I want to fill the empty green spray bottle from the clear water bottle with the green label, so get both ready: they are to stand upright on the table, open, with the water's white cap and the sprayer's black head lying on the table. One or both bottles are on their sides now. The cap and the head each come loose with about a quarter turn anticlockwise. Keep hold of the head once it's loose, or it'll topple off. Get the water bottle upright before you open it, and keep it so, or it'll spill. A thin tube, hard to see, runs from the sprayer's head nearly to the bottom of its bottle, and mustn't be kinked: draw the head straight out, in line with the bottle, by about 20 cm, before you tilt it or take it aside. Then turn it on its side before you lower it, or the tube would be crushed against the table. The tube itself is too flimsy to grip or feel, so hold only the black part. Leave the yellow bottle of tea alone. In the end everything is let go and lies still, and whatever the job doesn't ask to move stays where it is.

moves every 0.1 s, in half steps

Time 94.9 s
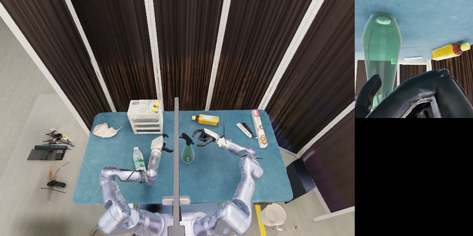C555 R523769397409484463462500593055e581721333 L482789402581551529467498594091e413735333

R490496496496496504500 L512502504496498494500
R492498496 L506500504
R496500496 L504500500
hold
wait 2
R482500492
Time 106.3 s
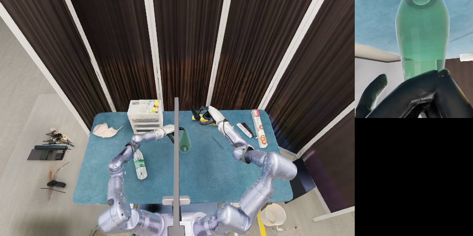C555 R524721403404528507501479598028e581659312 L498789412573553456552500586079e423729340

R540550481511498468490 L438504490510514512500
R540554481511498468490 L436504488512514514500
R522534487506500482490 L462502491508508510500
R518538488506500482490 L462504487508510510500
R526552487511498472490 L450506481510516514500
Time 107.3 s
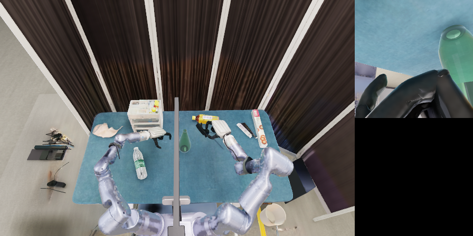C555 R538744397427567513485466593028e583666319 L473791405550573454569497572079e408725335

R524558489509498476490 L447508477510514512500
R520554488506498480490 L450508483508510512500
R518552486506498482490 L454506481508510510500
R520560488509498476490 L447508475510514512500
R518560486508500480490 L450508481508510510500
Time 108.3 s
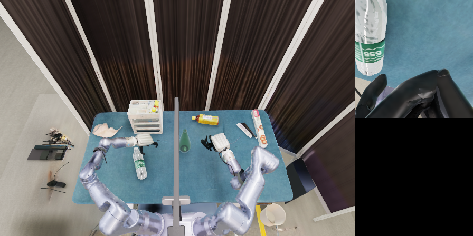C555 R549773392462589524465462586028e585692332 L449796394524589461584501555079e396722326

R514560488508500480490 L458510481508510510500
R512560488508500480490 L462510483508510510500
R516566490509498476490 L462512481510514512500
R512560488506498480490 L466510483508512510500
R510558490502500492490 L472510485508510510500
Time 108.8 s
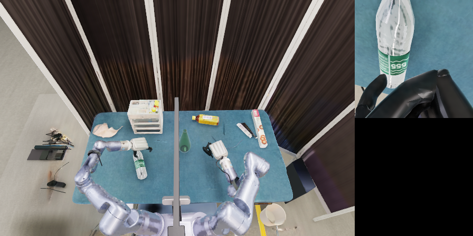C555 R553789390479593530457464583028e583710334 L439798390511594467589505546079e392721323

R512564492 L474510487510510510500
R514574488500500498490 L472512489508510512500
R506548490 L480508494504506508500
R502550490 L486508494506506506500
R506562494 L484512490508510508500
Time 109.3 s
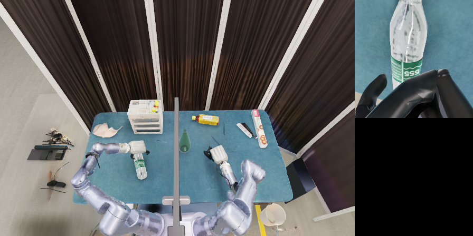C555 R556803389480593531456463582028e583723331 L434801387501597474592509539079e390721320

R508574488 L480514492508510510500
R504550490 L486508494506506508500
R500540492 L492508496504506506500
R500540496 L492508498504506506500
R500540492 L494508498504504506500
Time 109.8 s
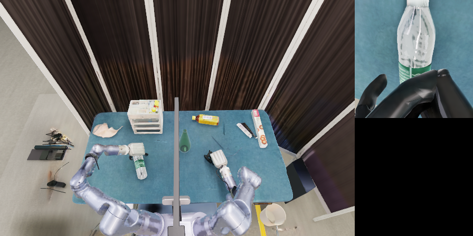C555 R557815388480593531456463582028e581734327 L432803386494598479593513534079e389721318

R498532494 L496508498504504504500
R498526496 L494506498502504504500
R500522494 L496506498502502502500
R500520494 L498504498502502502500
R498518496 L498504498502502502500
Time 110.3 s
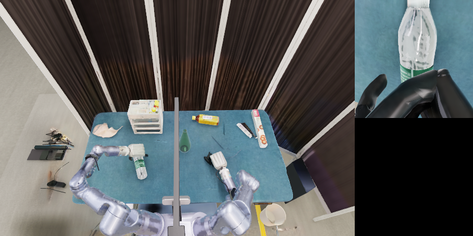C555 R558820388480593531456463582028e580738324 L431804386491598482594514531079e389721318

R498518496 L498504498
R498518494 L496506498502502504500
R498514494 L496504500
R498508496 L496502500
R500504498 L496502500
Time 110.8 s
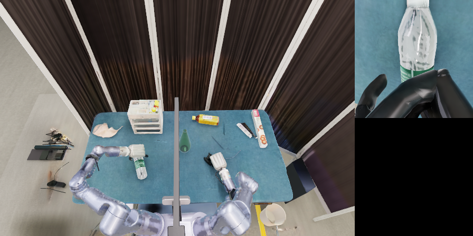C555 R558822388480593531456464582028e579740323 L431805386489598483594515530079e388721317

R498504496
R498504496
R498504496
R500504498
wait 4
R500500498498500500527 L500512500500500500509
R500500498498500500527 L500524500500500500509
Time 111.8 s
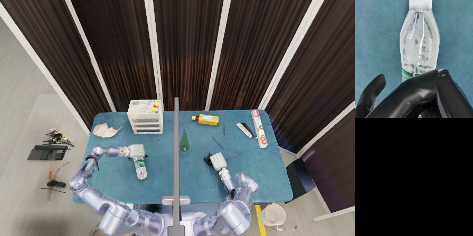C555 R557823387480593530457464583034e579740323 L430806386489598483594516531083e389722317

R500498500500500500518 L504530498498502498506
R502492504502500500505 L506528500
R502474500 L508526500
R502458498 L508524500
R502464506 L508516500
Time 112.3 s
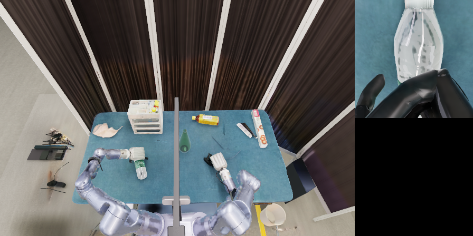C555 R558819386480594529456465583042e581737325 L430814385489598483594516530085e392727319

R498470508 L508508502
R494470506 L506506502
R494468508 L506506502
R496472508 L506506502
R496476506 L506504502
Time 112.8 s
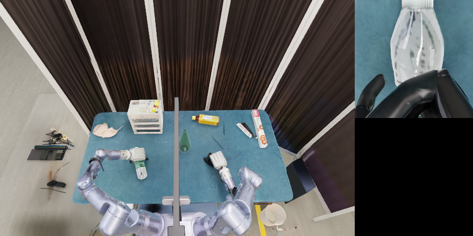C555 R556814386480594529456465583042e582733327 L430816385489598483594516530085e393729319

R498478506 L506502502
R496478506 L506502504
R496476508 L506504504
R498480508 L506502502
R500486506 L504500502
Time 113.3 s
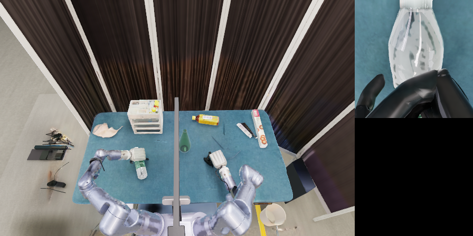C555 R555811386480594529456465583042e582730328 L430817386489598483594516530085e394730320

R500490506 L504500502
R500492506
R500492506
R500492506
R502494504
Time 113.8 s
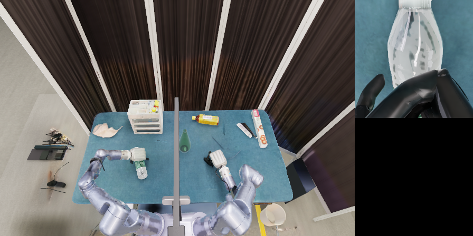C555 R555811386480593530456464583042e582730328 L431817386489598483594516530085e394730320

hold
hold
hold
L500500500500498500460
L500500500500498500460
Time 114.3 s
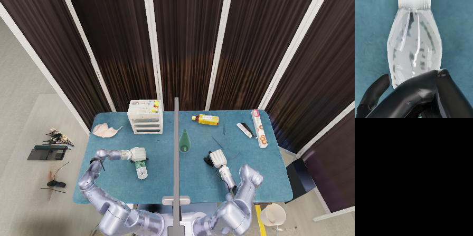C555 R555810387480593530456464583042e582730328 L431817386490598483594515530062e394730320

L498500498500500500460
L498500498500500500460
L498500498500500500460
L498500498500500500460
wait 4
R482476506 L504472500508500504490
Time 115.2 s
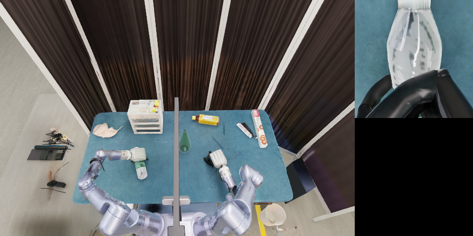C555 R555810386480593529456465583042e582729329 L431816385489598484594516530057e393729318

R464452511498502498500 L506446498514500506490
R454438519498504498500 L506440502526500507490
R456442517 L506448500532500509490
R456442515496502500500 L514456496534500509490
R456444515496504498500 L516460498536498509490
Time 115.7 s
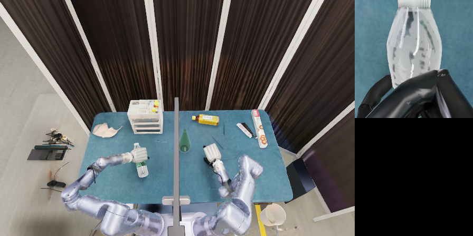C555 R544795390482595527458468585042e579717335 L435803384482598509593514533057e383723305

R452444515496504498500 L522464495536500509490
R450446511496504498500 L522468497536500509490
R450446509496504498500 L526472495536500509490
R448448507494504498500 L530476493534498509490
R448448507494504498500 L534480491534500509490
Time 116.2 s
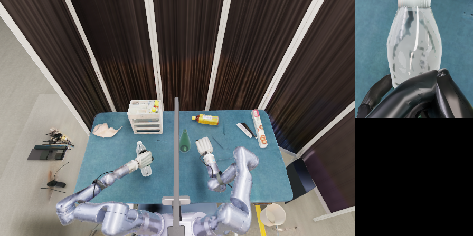C555 R532782392486596524461473588042e571705340 L442796382473587540593512536057e381726293

R446450507494502498500 L534482493536500509490e515550458
R444454503494504498500 L536488491536500507490
R440456499494504498500 L536490489532498503490
R438460496492504498500 L534492491534500507490e529546469
R438462494492506496500 L532494491536500507490e508514516
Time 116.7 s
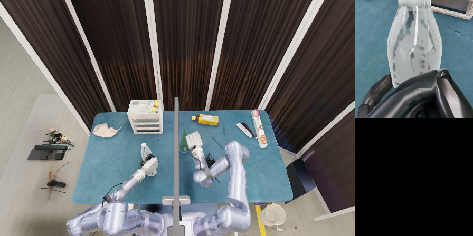C555 R518770392489598518464479591042e559695343 L449795379467570563591508540057e389741281

R434464492492506496500 L538480497548506515490
R432468490492506496500 L542486493542506511490
R432480482488508496500 L532494495538502509490
R429490474486508496500 L530496495536502509490
R455498479492504498500 L522494497522502503490
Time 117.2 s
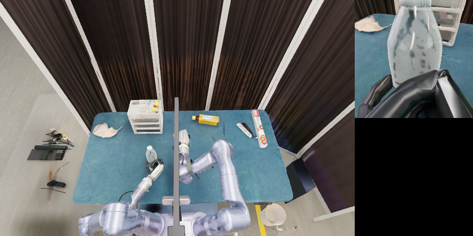C555 R502763389494599511469487594042e543690343 L457795378463541583592505539057e396749283

R462502481492504498500 L516494500520502502490
R464504481490508494500 L514496500524500503490
R451502477492504496500 L518498498522502505490
R474504485494502498500 L512494500514502502490
R482506486494502498500 L508496500512500502490
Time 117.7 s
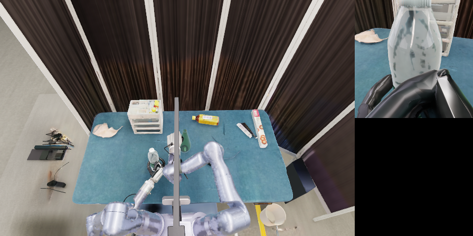C555 R494764386497600506474494596042e534690342 L459795377462526589592503539057e402754285

R480506486494504498500 L508498500512500502490
R476506485494502498500 L508498502512502500490e516510520
R482506486 L506496502510502500490e513508522
R484506488496502498500 L506496502508500500490
R484506488 L504496502508500500490
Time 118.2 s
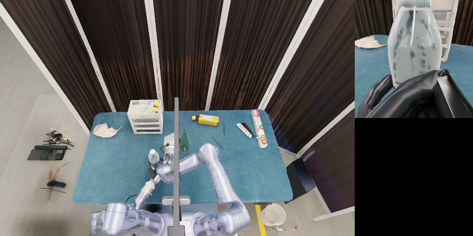C555 R490764384498600502476497597042e529691341 L460796377462518591592501539057e406757288

R484504488496502498500 L506496500508500500490
R486506488496502496500 L506498500508500500490
R490504492 L506498500506502500490
R494504494 L504496502
R498502496 L504494502
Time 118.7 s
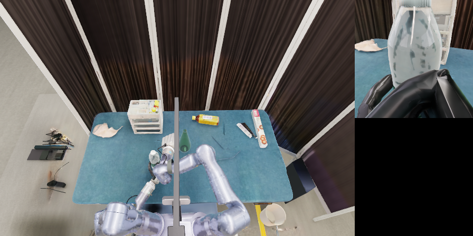C555 R488765383500600501478499598042e526691340 L460796377462514591592501538057e408758289

R498502496 L502496502
R498502496 L502496502
R496504496 L502496502
R496502496
hold
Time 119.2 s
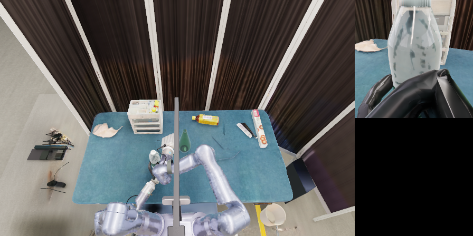C555 R488765382500600501477499597043e525692339 L460796377463514592593500538057e408758289

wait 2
R474498497498500500507 L500504500
R448496495498500500507 L500510500
R432500492500498502505 L500514500
R434504490 L502512498500500498490
R436508490 L502512498
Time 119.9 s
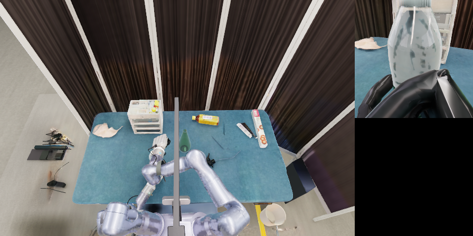C555 R475765381500600500478500597046e515694335 L460798377462514591592499539057e410759290

R436510490 L502514498
R462508493 L502512498
R468516495 L502508498
R468520497 L502508498e500498514
R464522493 L502508498e500498516
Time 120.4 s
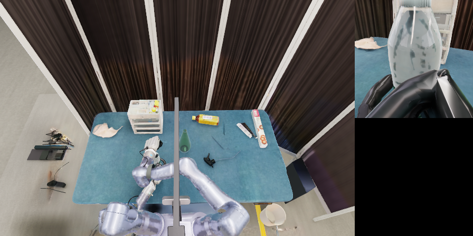C555 R464768380500600500478500597046e506699329 L460798377462514591592498539057e412760292

R480512496 L500508498
R488514498 L500508498
R492518500 L500508500
R492518498 L500508500
R494514500 L500508500
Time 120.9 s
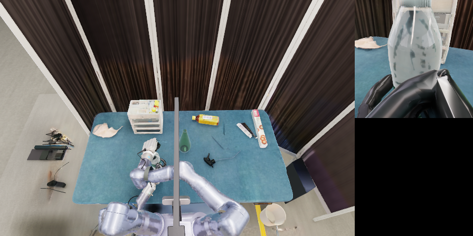C555 R462772379500600500477500597046e504702327 L460798377462514592592498538057e412760292

R494512502 L500506500
R494514502 L500506500
R494514502 L500506500
R496512500 L500506500
R498504500 L500506500e500498514
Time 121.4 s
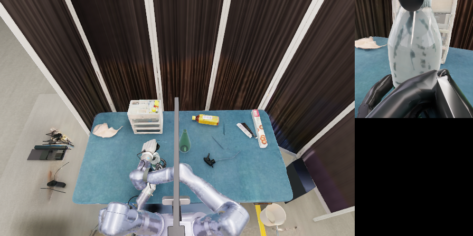C555 R461775379500600500477500597046e502704326 L460798377462514592592498538057e412760292

L500506500e500498514
L500506500
L500506500
L500506500
L500506498
L500506498
L500506500
L500506500
L498506500
L500506500
L500506500
L498506500
R500500500500500500460 L498506500
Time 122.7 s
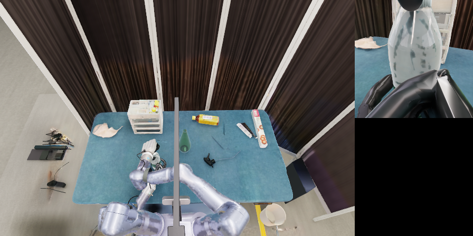C555 R461775379500600500477500597037e502704326 L461798377462514592592498538057e411759294

R500500500500500500460 L500506500
R500500500500500500475 L500506500
R500500500500500500477 L500506500
R500500500500500500477 L500506500
R500500500500500500477 L500506500
R500500500500478500490 L498506500500504502490
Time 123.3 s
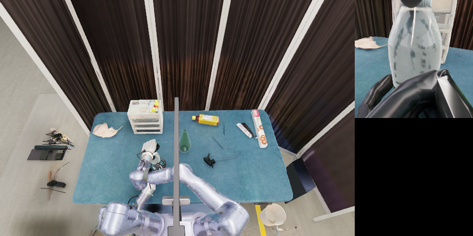C555 R460775379500600500474500597028e504704327 L460798377463514592593498538057e411759294

R500500500500454500490 L498506500500506502490
R500500504498448500490 L498504500498508502490
R500500504498448502490 L498504500498508502490
R500500502498446502490 L498504500500508502490
R500500502500446500490 L498504500500508502490
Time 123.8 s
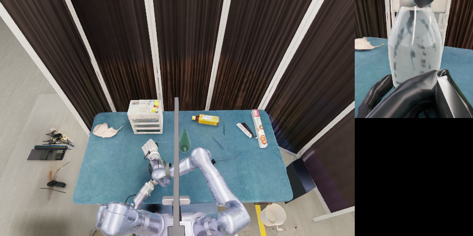C555 R460775380500600500433500574028e525697340 L460798377469514594595498532057e410758296

R502500502500446500490 L500504500500510502490
R502500500500446500490 L500504500500510502490
R502500500500446500490 L500502500500508502490
R502500500498446500490 L498502500498508502490
R502500500498446500490 L498502500500510502490
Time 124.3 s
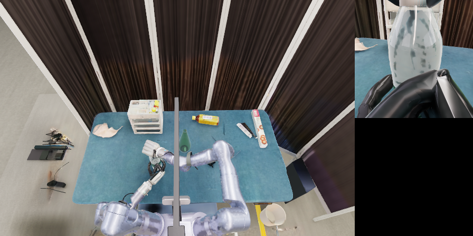C555 R460775380500600500406500533028e547694344 L460798377477514596597498524057e408756299

R502500498498446500490 L498502500500510502490
R504502498500446500490 L500502500500508502490
R504504496498446500490 L500502500500508502490
R506480496498470500490 L500502500500506502490
R506458494498492500490
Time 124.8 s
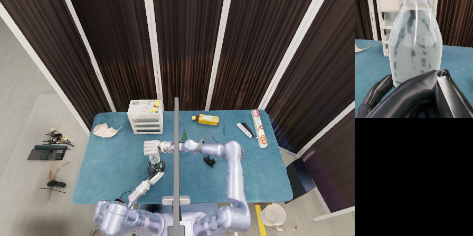C555 R460772380500600499400500496028e558697344 L460798377482514597598498518057e408756301

R521458522500508500490
R539474543500520500490
R537486543502518500490
R537506541502518500490 Le500496512
R541522545500524500490 Le500496512
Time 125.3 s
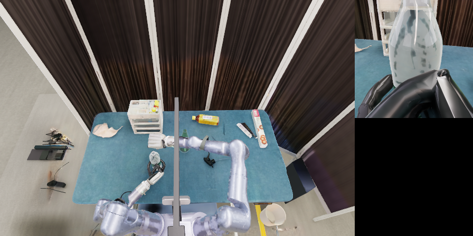C555 R468768389500600500400500510028e561693343 L460798377482514597598498518057e408755302

R545528551500526500490
R535544537498520500490
R529560529498520500490
R525566523500518500490
R518566520500516500490
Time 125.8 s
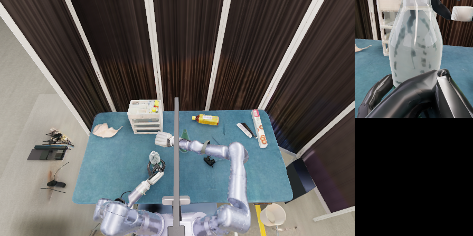C555 R476781398500600500404500527028e562703343 L460798377483514597598498518057e408755302

R512568516500514500490
R508568510500512500490
R506570506500512500490
R506570506500512500490
R504570504500510500490
